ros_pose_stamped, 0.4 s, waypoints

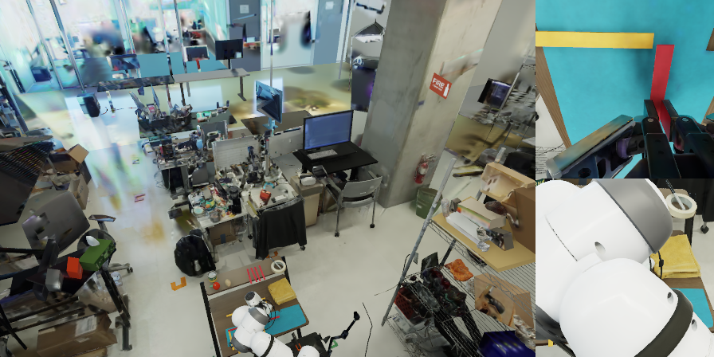R 550 -13 30, -4 -37 -93, 100 1 -5, 11. Camera -528 370 2040, 77 -27 -57, -33 -95 0
pose: {position: {x: 0.5498, y: -0.0134, z: 0.0301}, orientation: {x: 0.688, y: 0.701, z: -0.147, w: 0.116}}
gripper: {position: 0.0110}

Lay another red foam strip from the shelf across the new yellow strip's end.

pose: {position: {x: 0.5521, y: -0.0114, z: 0.0345}, orientation: {x: 0.695, y: 0.697, z: -0.124, w: 0.121}}
gripper: {position: 0.0000}
